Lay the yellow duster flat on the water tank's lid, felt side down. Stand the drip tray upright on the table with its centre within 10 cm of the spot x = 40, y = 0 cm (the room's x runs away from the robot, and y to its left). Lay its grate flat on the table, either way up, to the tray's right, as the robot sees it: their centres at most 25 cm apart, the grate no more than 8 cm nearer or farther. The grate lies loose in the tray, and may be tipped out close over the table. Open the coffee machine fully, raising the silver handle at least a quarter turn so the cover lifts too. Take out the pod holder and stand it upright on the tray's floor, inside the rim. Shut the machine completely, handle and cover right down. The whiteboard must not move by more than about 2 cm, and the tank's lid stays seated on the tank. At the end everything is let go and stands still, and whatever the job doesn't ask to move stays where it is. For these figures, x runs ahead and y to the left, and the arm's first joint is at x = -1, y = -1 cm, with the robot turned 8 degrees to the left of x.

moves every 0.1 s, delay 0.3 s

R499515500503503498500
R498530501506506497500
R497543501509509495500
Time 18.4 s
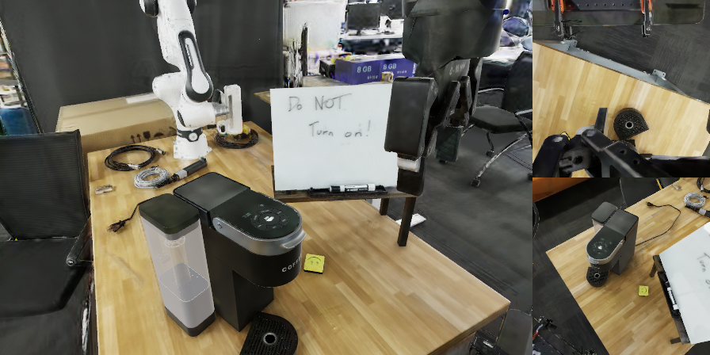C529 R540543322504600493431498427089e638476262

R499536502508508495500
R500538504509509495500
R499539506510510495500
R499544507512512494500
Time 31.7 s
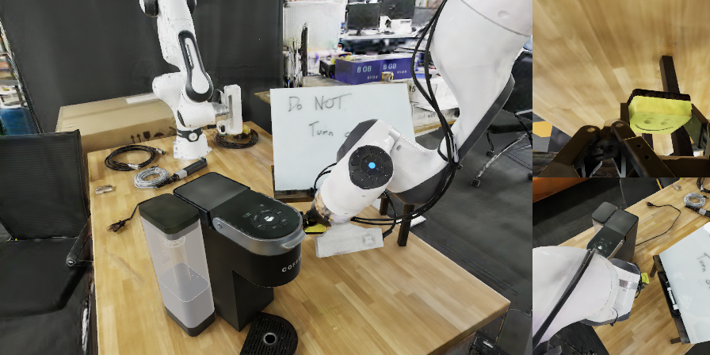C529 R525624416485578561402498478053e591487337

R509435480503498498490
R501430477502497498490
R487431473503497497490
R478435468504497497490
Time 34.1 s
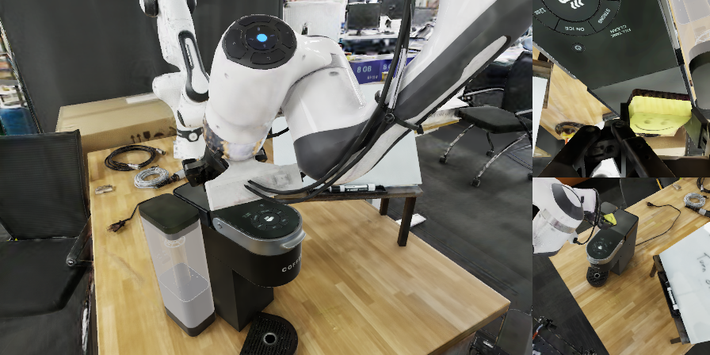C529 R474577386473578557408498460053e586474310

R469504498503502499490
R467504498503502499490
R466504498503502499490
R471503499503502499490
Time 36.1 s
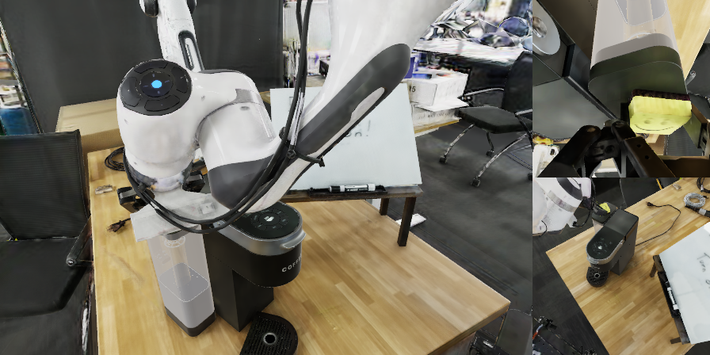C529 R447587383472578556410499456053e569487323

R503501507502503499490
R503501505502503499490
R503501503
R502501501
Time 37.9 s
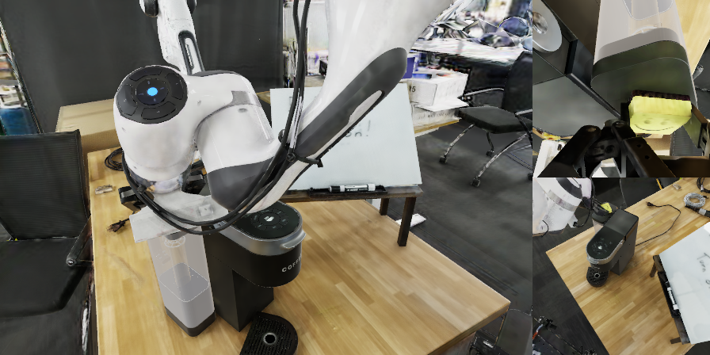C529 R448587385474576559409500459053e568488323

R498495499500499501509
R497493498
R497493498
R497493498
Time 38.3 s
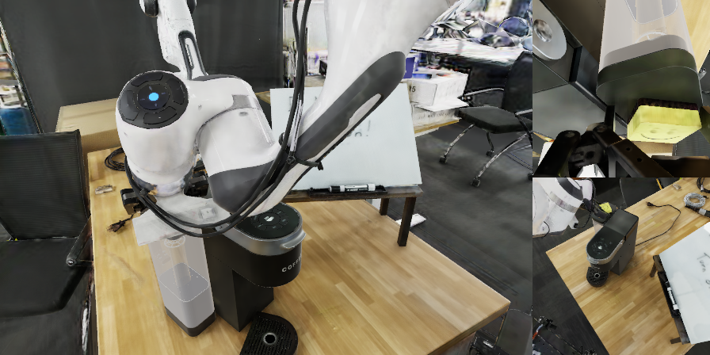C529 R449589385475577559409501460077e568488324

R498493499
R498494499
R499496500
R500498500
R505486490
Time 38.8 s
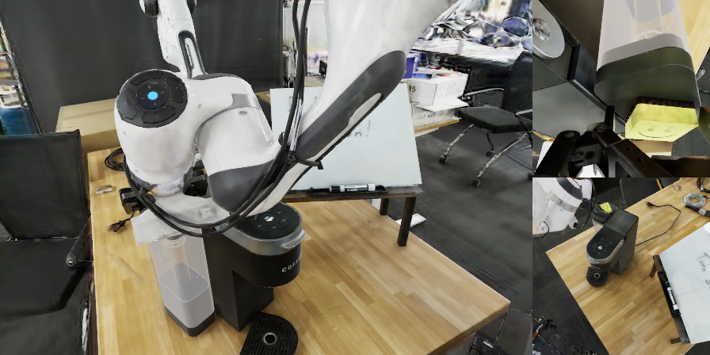C529 R448588385474577559409501459077e568488323

R510474480
R517485471500500499500
R525502465501501498500
R531520464502502498500
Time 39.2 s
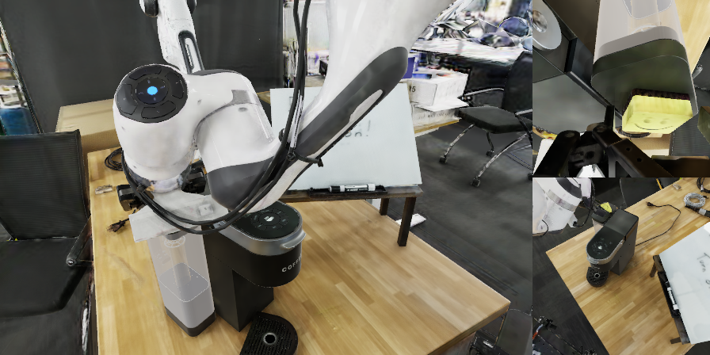C529 R447586384473576559409499459077e569487322

R531532465503503498500
R529536467503503499500
R528535469504503499500
R523524480504503499500
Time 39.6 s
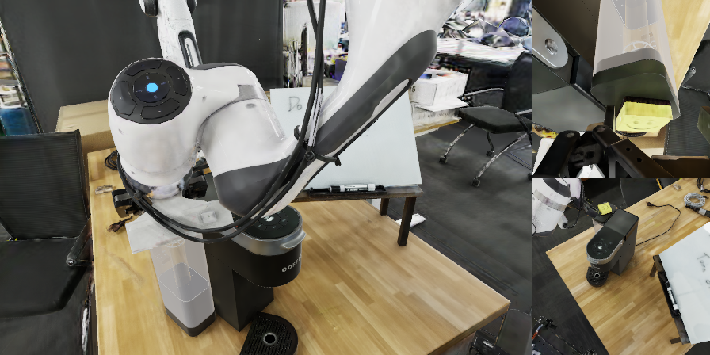C529 R451585375472576559409500458077e571483318

R523523482504503500494
R524523482504503500494
R526528479505503501495
R522522484504503500500
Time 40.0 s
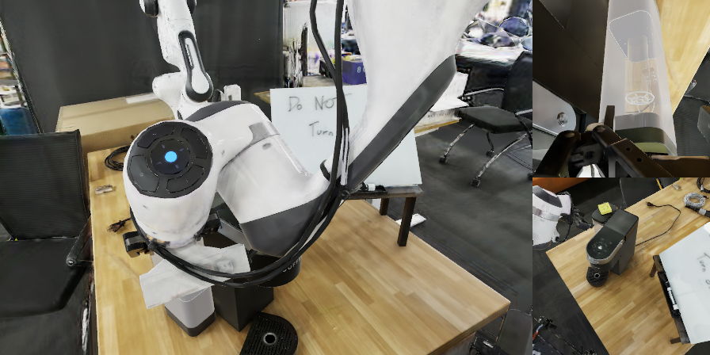C529 R457596364473575560409501458076e571482316

R523524485504503501500
R523526486504502501500
R526532484504501502500
R521526488503501501500
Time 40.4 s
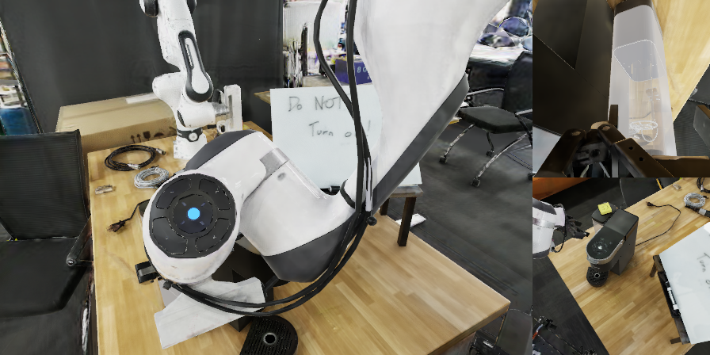C529 R461603358473574561409502458071e570482315

R522530490502501502500
R522533492501500503500
R525540491501499503500
R520534493
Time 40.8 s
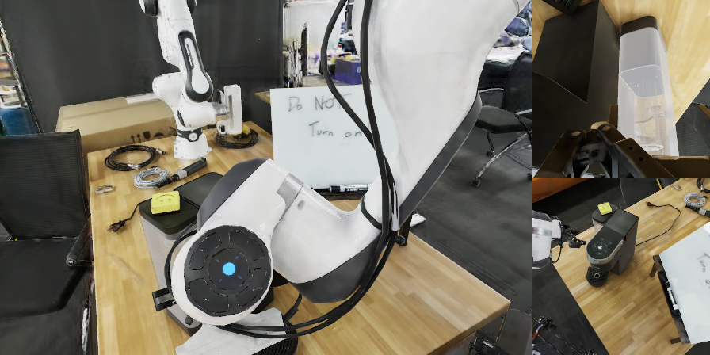C529 R467611353472573563409501458071e569483314

R522534495500500502495
R524534499499499503495
R529538501499498504500
R524531501499499503500
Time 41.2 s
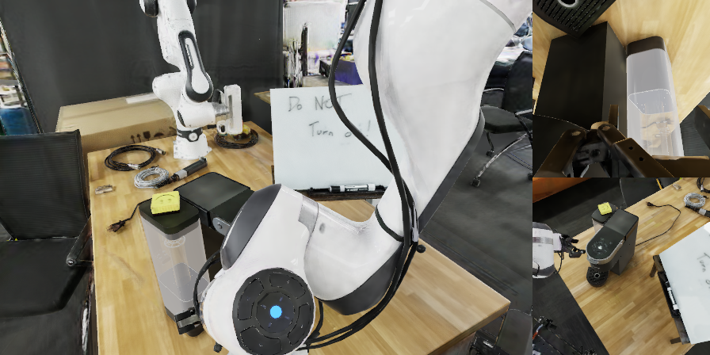C529 R473620351469572562410499456070e568484315

R527530504497499503500
R529529508496498504500
R535531512495498504500
R529527510495499503500
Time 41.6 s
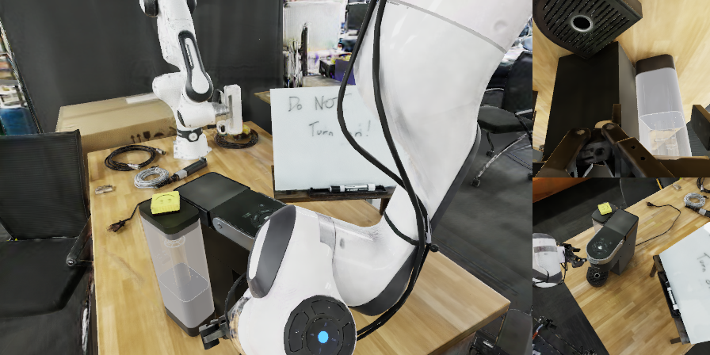C529 R481629351465571561412497453065e567486318

R531526511494499502500
R531525512493498503500e516511534
R533526513493497503500e522513540
R529523511493498503500
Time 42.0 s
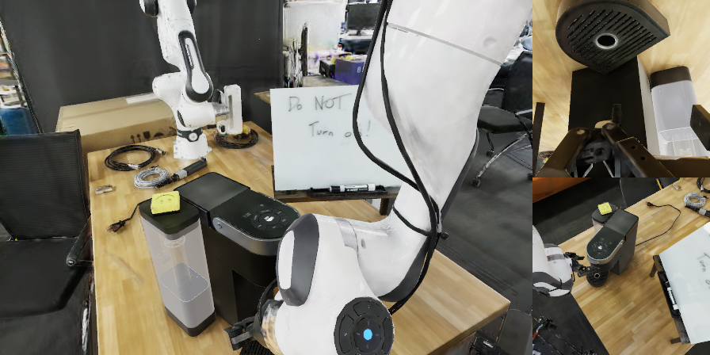C529 R489635355462571559413493451065e568487322

R526522510494499503500
R519518505494499503500
R514516501494499503500e522514532
R512513500495499503500e525515533
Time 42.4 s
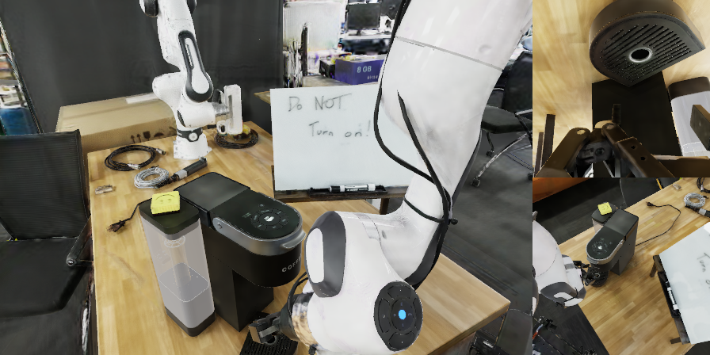C529 R498640360459572555415490449065e573489330

R511512501495499503500
R511512503497499502500
R508511502
R506509500e524516526
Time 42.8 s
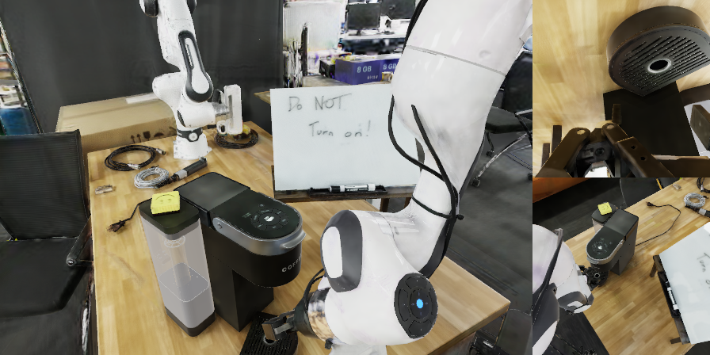C529 R503644362456574551416486448065e578492337

R504508499498499501500e528517528
R506508501
R506509502
R503507500e520516520
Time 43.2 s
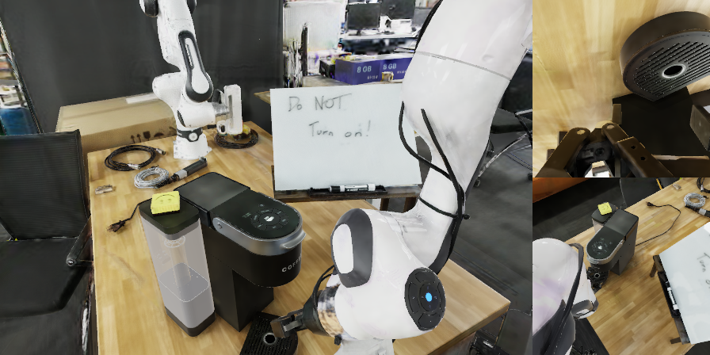C529 R506646364455574550416484448065e583494342

R498505497e514513515
R497503496
R498503497
R498503498
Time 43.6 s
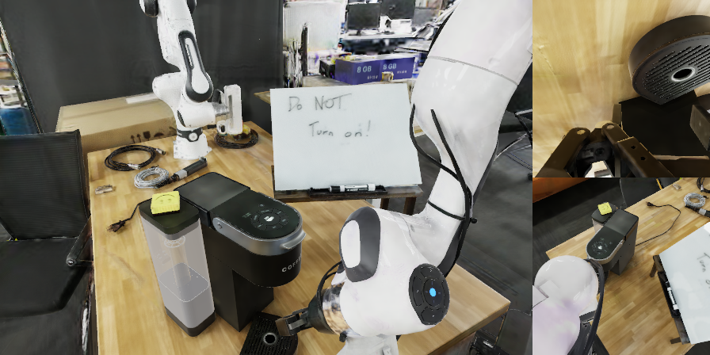C529 R508647365455575549416483448065e589497347

R499502498
hold
hold
hold
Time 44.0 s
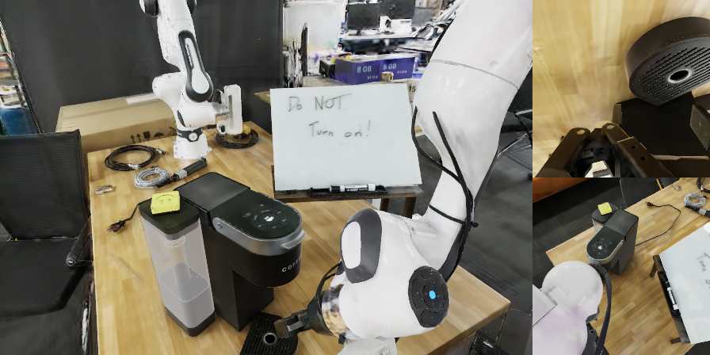C529 R507647364455575549416483448065e590498349

hold
hold
hold
hold
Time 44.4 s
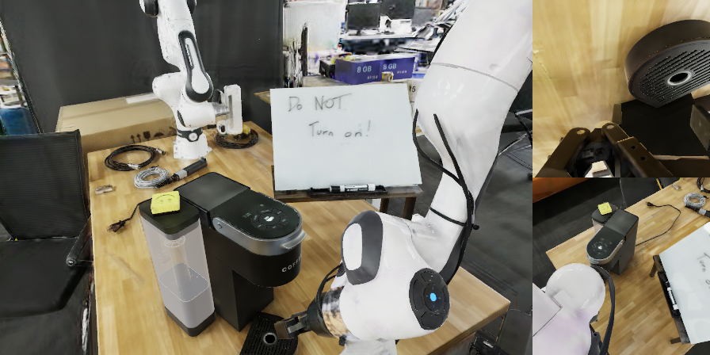C529 R508648364455575549416483448065e591500350

R494509506
R490516510500499500500
R488519511e509530523
R488524512e511538527
R488525511
R489525510
R489521508e510534521
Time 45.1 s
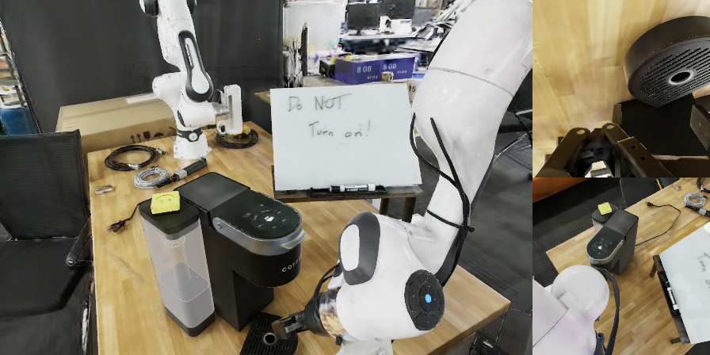C529 R506649366454574549417483447065e592502352

R490518506e509530517
R492516504
R494514503
R495514503
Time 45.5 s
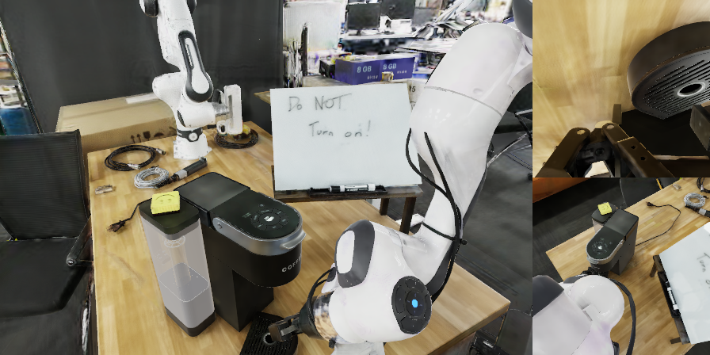C529 R504655368454574549417484447065e594510358

R495513502e504519509
R496512502e505517508
R497510502
R498508502
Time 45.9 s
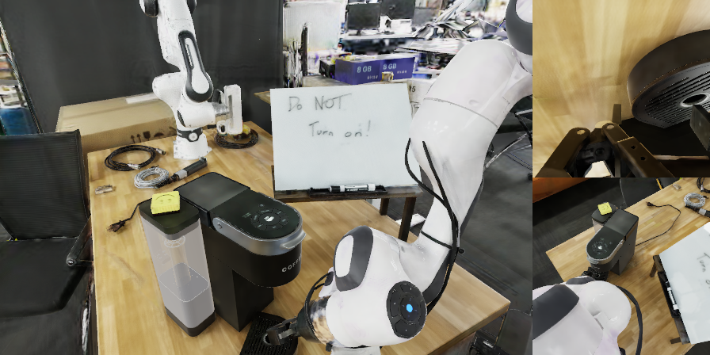C529 R503658368454574549417483447065e596515360

R497505503
R497504503
R496503502
R497503502
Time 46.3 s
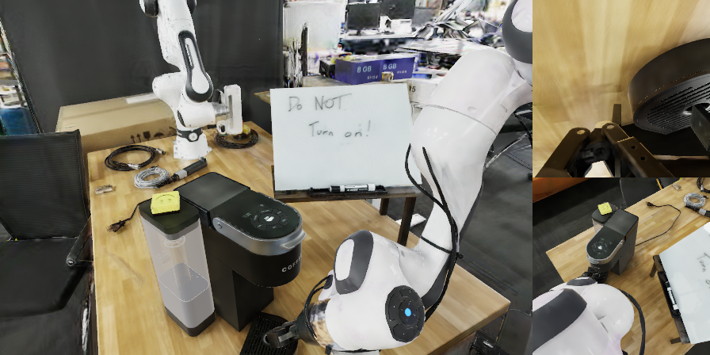C529 R503660368454575548417483447065e597518362

R497503501
R498503500
R499502500
hold
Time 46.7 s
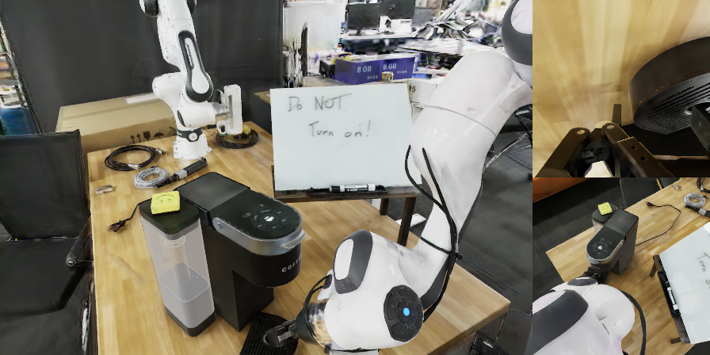C529 R503660369454574549417483447065e597519362

hold
hold
hold
R500500499500499500460
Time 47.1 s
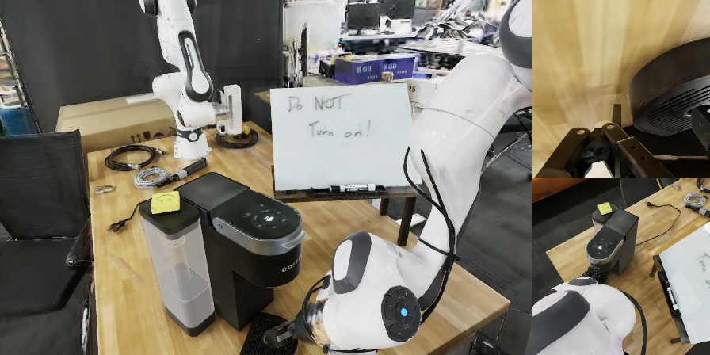C529 R502661369454575548417483448065e597520362

R500500499500499500460
R501500499500499500460
R503501501500500500460
R504502501500500500460
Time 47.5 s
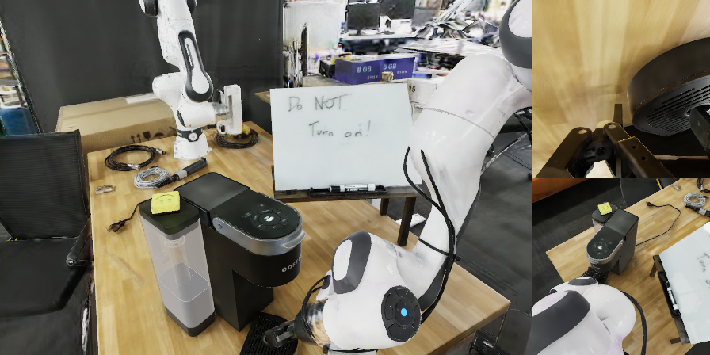C529 R502661369454574548417483447059e597520362

R504502501500500500460
R504502501500501500460
R504502500
R504502500
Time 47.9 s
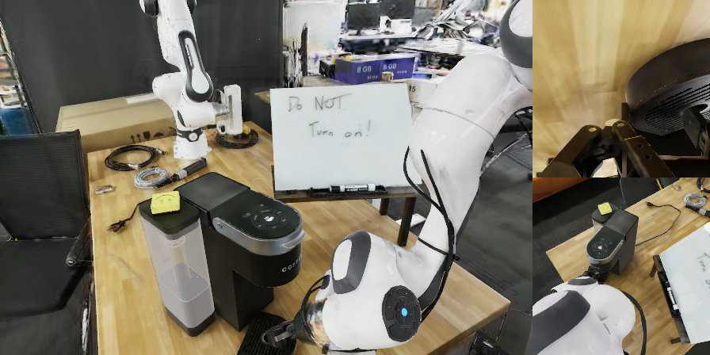C529 R501660369453574548417483446051e597519362

R504502500
R504502500
R504498500
R504493500
R518493495
R532493490
R538493488
R546491492500500497490e529480494
R550488497501499494490e528474490
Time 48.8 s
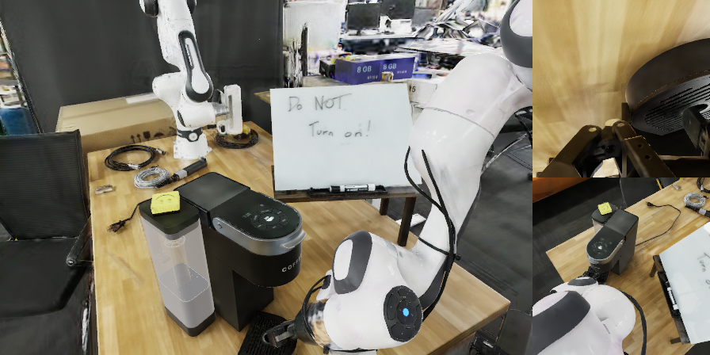C529 R504660368453574548417482446051e599519362

R540487499502499494490
R537480503504495488490
R533472506505491483490
R535466512506489478490
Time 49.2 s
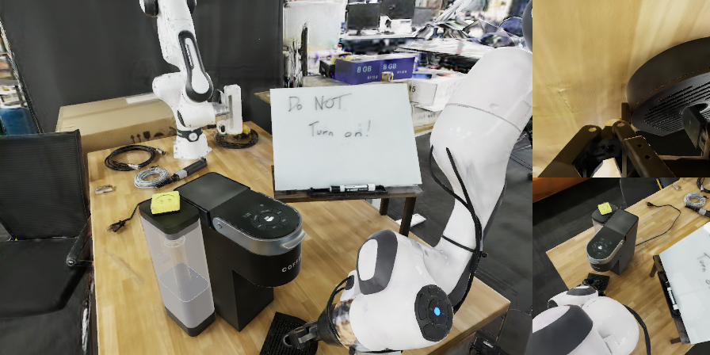C529 R515660367455576548416483448051e605516362

R538461517507488475490
R527466513507491481490
R519465511507491481490e479451461
R514465508507490480490e475455460
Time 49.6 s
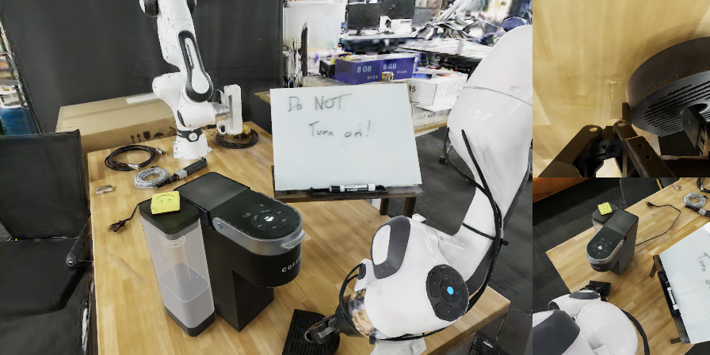C529 R526657370464581546418496443050e607508358

R515468508507488476490
R516468510507488475490
R516469511508487475490
R516471512507487475490
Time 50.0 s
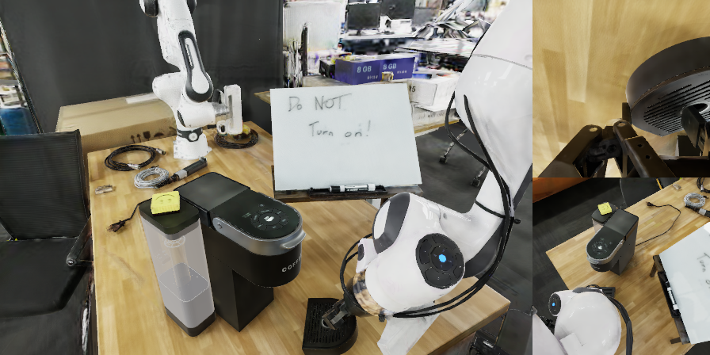C529 R534651374477585547424515437050e603497350

R518474512507487474490
R519476512507488474490
R521479513507488473490
R523482514507488473490
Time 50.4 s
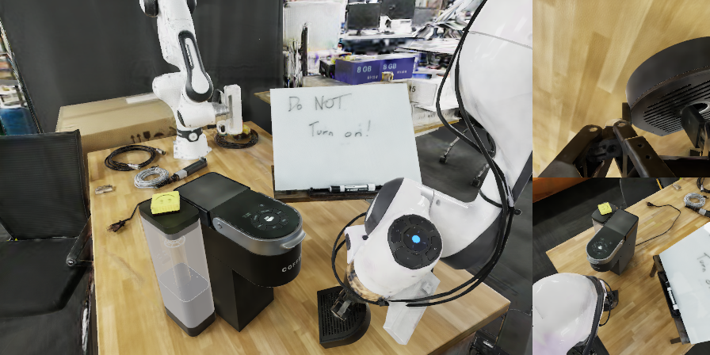C529 R539646379493586550437535431050e597490342

R524484514507488473490
R525486515507488473490
R525488516507488472490
R525489517507488472490
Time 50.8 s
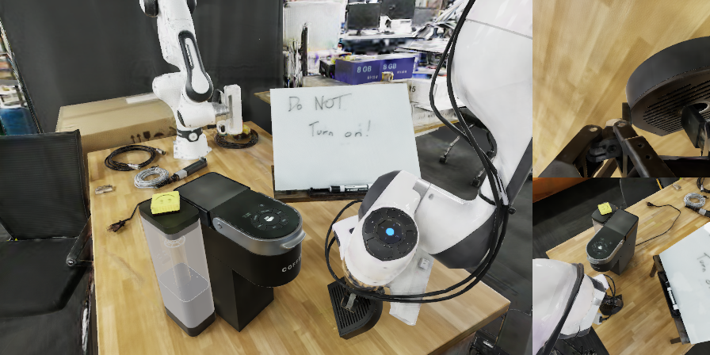C529 R545643384508584554455551427050e593487338

R524492518506489472490
R523496518506489472490
R523502519505489472490
R523507520504489472490
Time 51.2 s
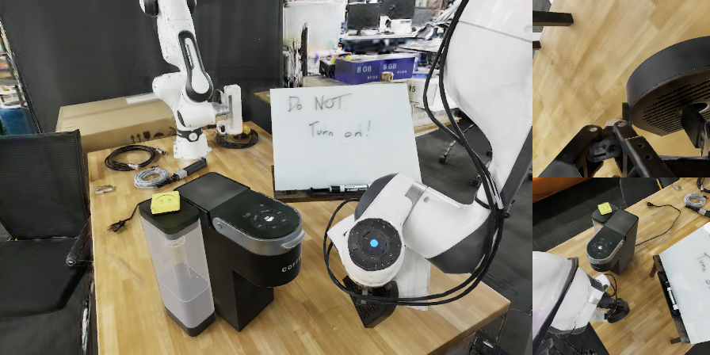C529 R554641389523576561478565427050e590487337

R523512521504490472490
R523514523504489473490
R521515524504489474490
R518514523504490476490
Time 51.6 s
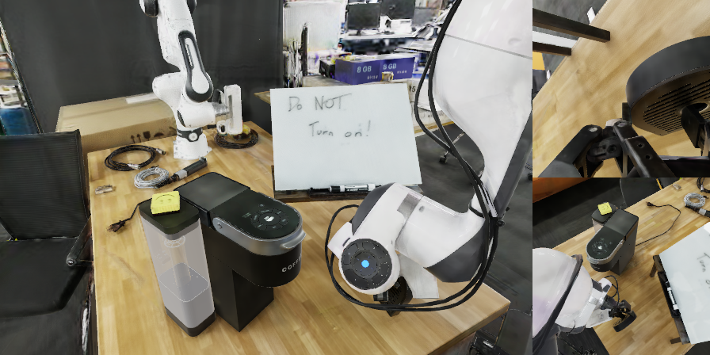C529 R563641395535565567502571430050e587490339

R513511519504491480490
R508509516503492483490
R505506513503493485490
R503504511503494487490e484516505
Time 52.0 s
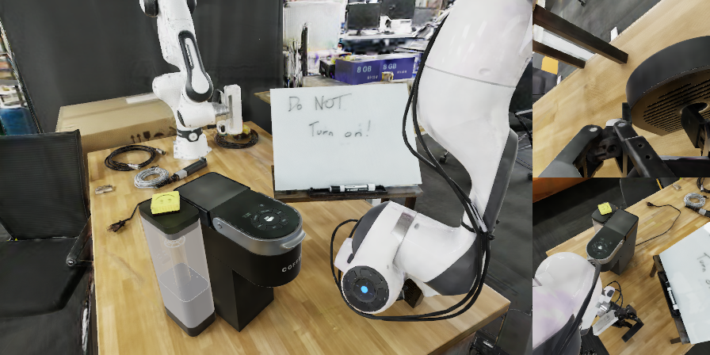C529 R572645402543554573525570433050e583497344

R501502510503495489490e486513503
R499501508502495491490
R498501507502495491490
R498501507502496491490
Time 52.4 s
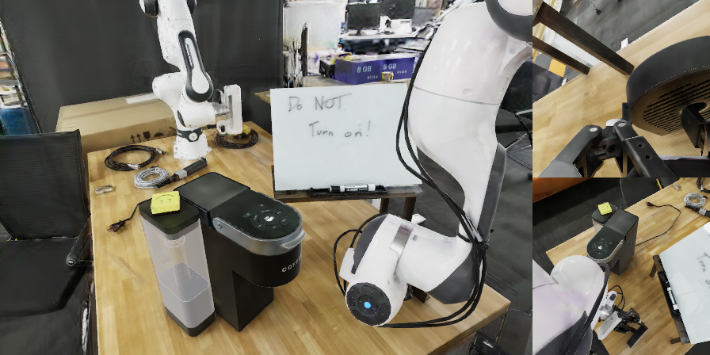C529 R577648406546547576536568436050e581502347

R498501506502496492490
R495501504502497494490
R493501502501497496490
R492500501501497496490
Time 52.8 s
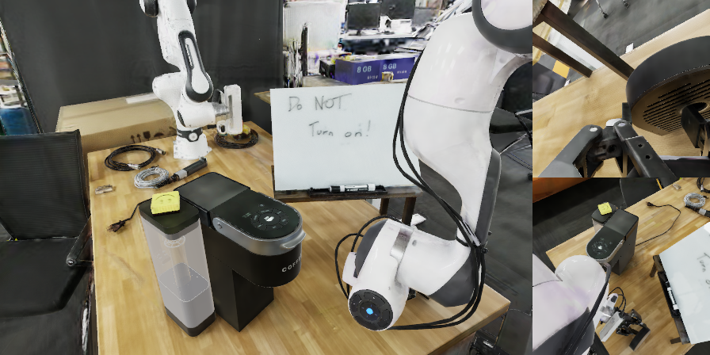C529 R579648408546543577542566438050e579504348

R492499501501498497490
R492498501501498497490
R492497501502498497490
R492498500501498497490
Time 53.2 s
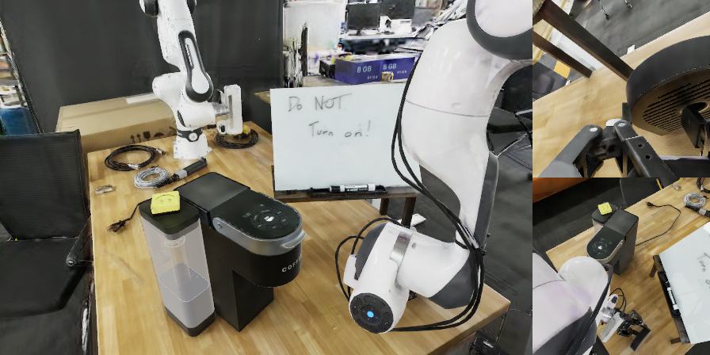C529 R580649408547542578543566438050e578505349

R492498500501498497490
R492498500501498497490
R494499499
R497499499
hold
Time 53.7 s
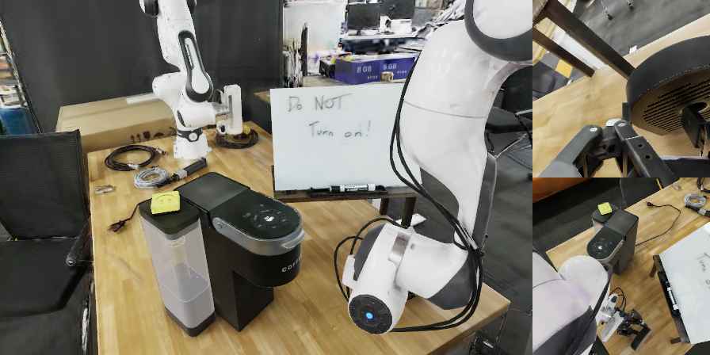C529 R579649409546541579545565439050e578506349

hold
hold
hold
hold
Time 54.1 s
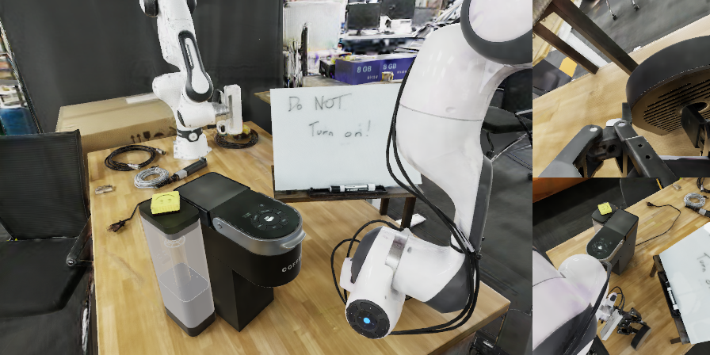C529 R577649409546540580547565441050e577506349

hold
hold
hold
hold
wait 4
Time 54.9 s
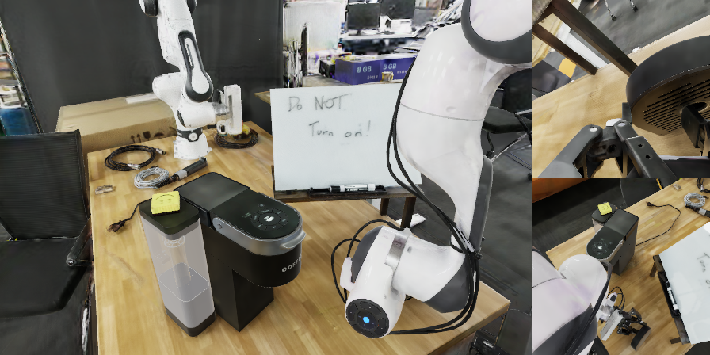C529 R578649409546540579547565440050e577506349

R499502500
R500504500
R500506500
R500508500
R500508500
R499507500
R499506501500500500514
R499505501500500500514
R500505501501500500514
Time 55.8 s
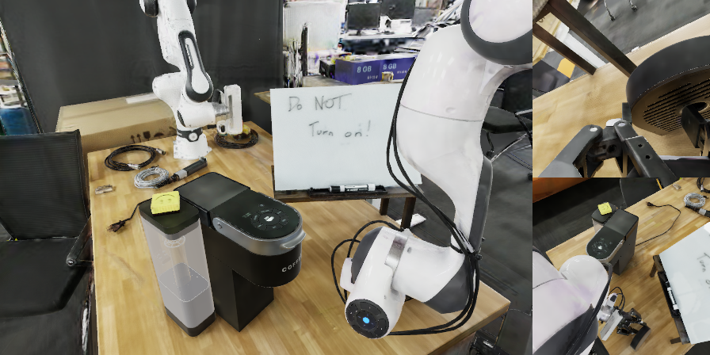C529 R578650408546540579547565440050e577507349

R500505500500500500509
R500505500
R500504500
R500503500
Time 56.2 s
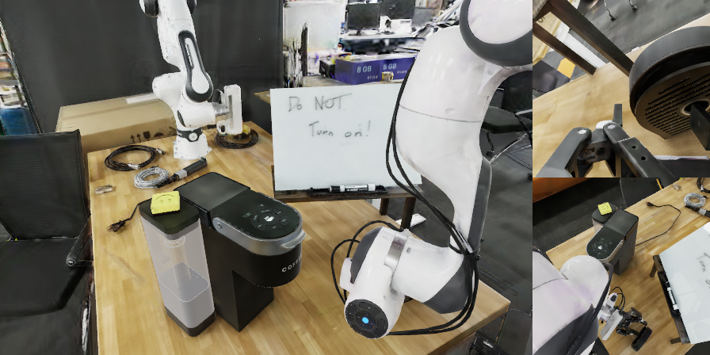C529 R578650409547540579547565440064e577507350

hold
hold
hold
hold
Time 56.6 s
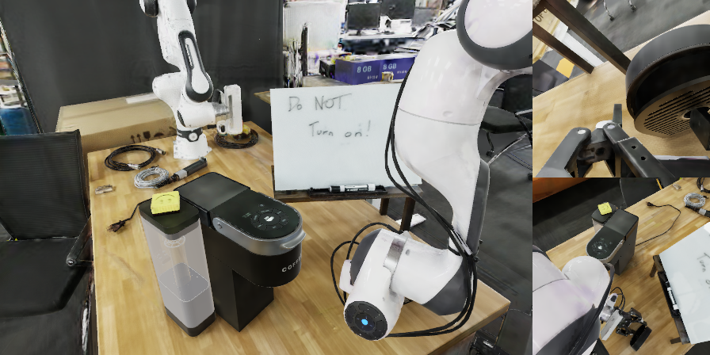C529 R578651408547540579547564439064e577508350

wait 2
R495500497
R490501493500500502500
R485502489499500503500
R482503485498500504500
R480505482495500507500
R480507480492501511500
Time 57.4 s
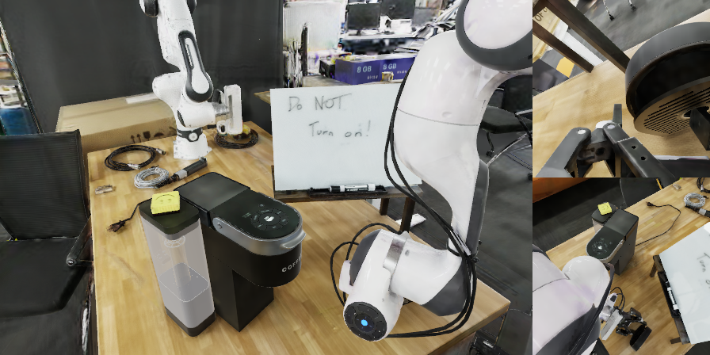C529 R577651408546540579547565440064e576508350

R480508479488501515500
R481506479485502518500
R481501479486502517500
R480497477488501515500
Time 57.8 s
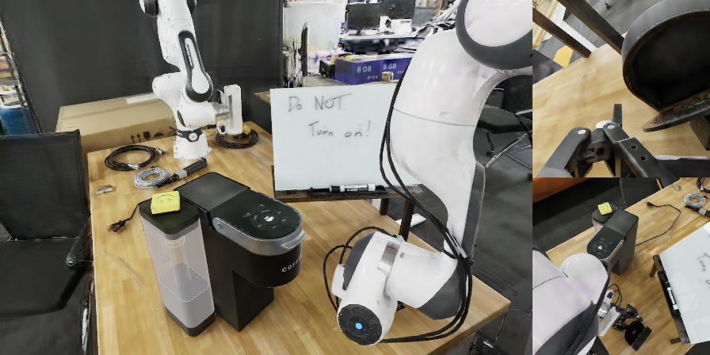C529 R571654404543546578544565437064e576508349

R479496475492500511500
R479496474495499507500
R481496476497500504500
R488495481498500503500
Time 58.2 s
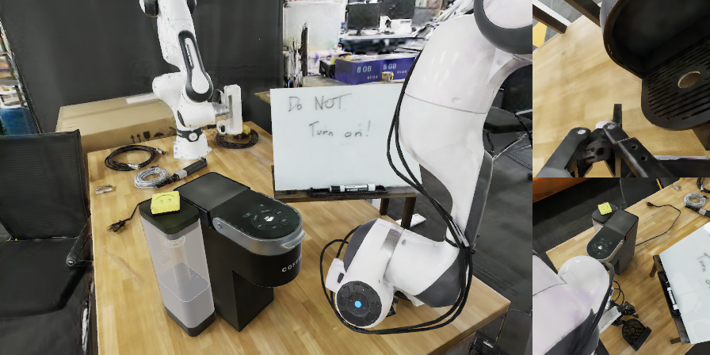C529 R564657399536562570533562428064e580505349

R490495484
R492496486
R492496486
R492496486
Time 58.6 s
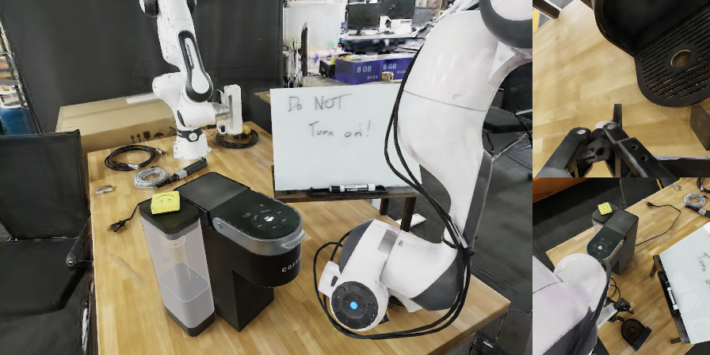C529 R559658395534564569532561428064e580504349

R492496486
R492496486
R493497487
R496497490
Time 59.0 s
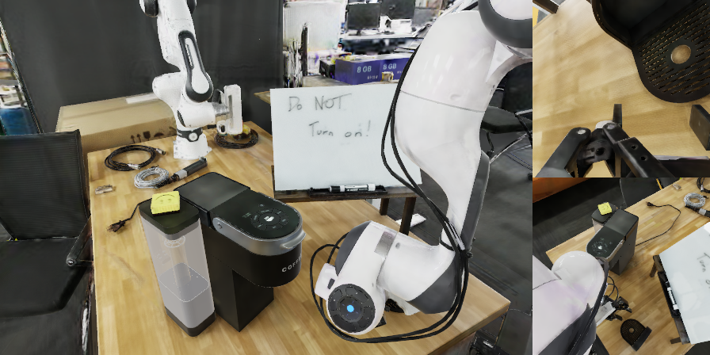C529 R557658393533565569532561427064e579504348

R498497492
R500497493e495496494
R501497493
R500497494
